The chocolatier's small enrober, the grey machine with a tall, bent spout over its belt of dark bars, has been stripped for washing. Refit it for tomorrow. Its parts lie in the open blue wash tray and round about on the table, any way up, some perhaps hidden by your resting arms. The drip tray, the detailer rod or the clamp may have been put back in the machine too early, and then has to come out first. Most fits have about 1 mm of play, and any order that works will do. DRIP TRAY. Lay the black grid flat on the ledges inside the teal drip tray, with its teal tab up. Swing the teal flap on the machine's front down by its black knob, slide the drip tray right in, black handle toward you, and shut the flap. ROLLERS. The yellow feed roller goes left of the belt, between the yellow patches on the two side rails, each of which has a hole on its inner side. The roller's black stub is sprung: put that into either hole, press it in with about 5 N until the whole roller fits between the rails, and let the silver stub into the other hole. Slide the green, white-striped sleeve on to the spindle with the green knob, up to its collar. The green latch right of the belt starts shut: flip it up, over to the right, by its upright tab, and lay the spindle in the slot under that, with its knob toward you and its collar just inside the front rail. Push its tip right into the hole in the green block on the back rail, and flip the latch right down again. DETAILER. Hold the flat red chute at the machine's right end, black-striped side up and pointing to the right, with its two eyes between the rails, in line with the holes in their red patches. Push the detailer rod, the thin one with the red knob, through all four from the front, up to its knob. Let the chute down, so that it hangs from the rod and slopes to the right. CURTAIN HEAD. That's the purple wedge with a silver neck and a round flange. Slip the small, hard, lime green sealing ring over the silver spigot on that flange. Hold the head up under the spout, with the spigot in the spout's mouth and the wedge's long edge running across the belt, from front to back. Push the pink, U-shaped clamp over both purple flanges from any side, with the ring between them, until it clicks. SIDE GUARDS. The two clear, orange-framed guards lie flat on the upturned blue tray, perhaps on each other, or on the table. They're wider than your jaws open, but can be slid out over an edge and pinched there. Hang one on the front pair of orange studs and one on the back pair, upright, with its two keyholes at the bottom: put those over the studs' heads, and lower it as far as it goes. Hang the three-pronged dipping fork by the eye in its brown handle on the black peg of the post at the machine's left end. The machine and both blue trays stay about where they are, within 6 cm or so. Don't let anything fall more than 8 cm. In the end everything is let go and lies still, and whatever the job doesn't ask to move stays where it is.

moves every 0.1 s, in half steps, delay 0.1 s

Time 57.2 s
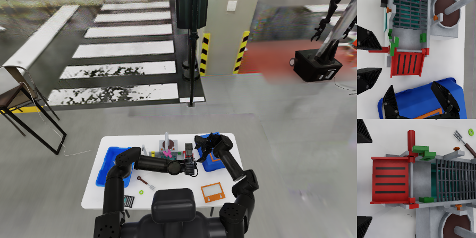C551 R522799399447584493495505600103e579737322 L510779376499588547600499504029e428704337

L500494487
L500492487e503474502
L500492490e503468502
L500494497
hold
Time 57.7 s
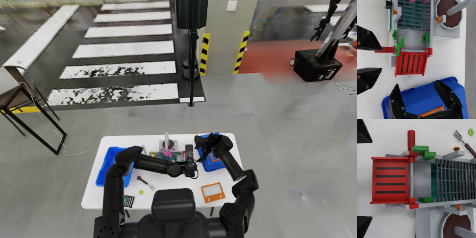C551 R522799399447584493495505600103e581737321 L510777373499588547600499504029e426701337

hold
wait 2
R539508483503522502492 L453498498500494500500
R579516465503544505492 L404498498500488500500
R601524450503552505485 L379502501502484501500
R591520450505550507488 L383506497502484501500
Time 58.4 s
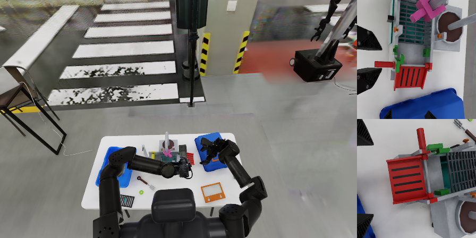C551 R538802394445582513526502597092e592740305 L492778373495588547599499512029e414699333

R594518449505548507484 L384512495502484501505
R595518450505550507489 L383514497502484501505e418480465
R598520450504552508485 L383518497500484500506e420478459
R599520449502550507489 L382518498502484501500
R603520451503552505485 L383522497502484501500
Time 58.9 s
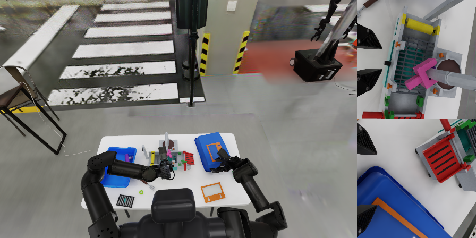C551 R560806383451578538563501578073e601744278 L465781372489588547597499525034e394698325

R600518451505552507489 L384524495500484500500
R601520450504552508485 L386526496500484500500
R604520452505554507489 L386530496502484501500
R603520451505554507491 L385534493499486502506
R601518450504552508500 L385536493499486502506
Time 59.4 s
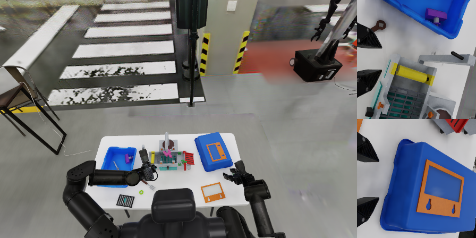C551 R588811371473573563593504536054e592751253 L434790371482588545592499538037e376699308

R603516454505552507500 L383534499502484501506
R603516454505554507500 L386538496502484501500
R559510470502532504500 L386542496500482503500e465522434
R521502489500508500500 L387544495499484502500e472524439
R503498500 L391548493500484500500
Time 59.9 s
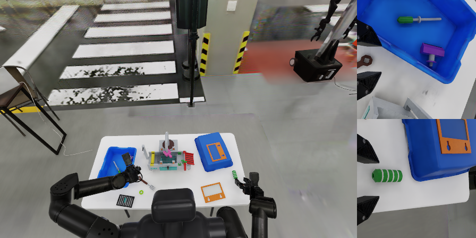C551 R603814364489570570599506509052e582756243 L409799370477587543587499549041e368702294

L391548496502484501500
L393556494499484502500
L389558491499484502500
L434534493499490502500
L476512491
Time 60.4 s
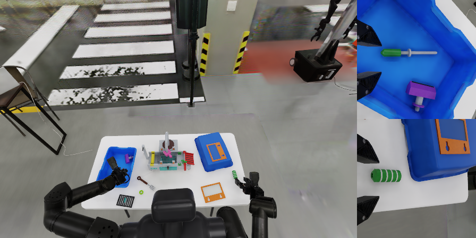C551 R603813364489570570599506509052e582755243 L384810370471587540580499560041e365704287

Le498508493
Le498508493
hold
L497502498
hold
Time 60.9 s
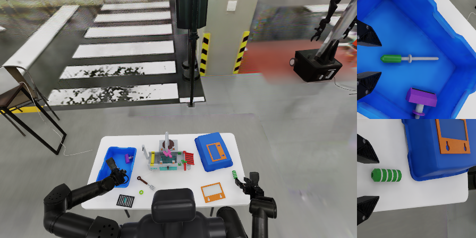C551 R603813364489570570599506509052e582755243 L385811370471587540580499560041e364705286

hold
hold
hold
hold
L491522511
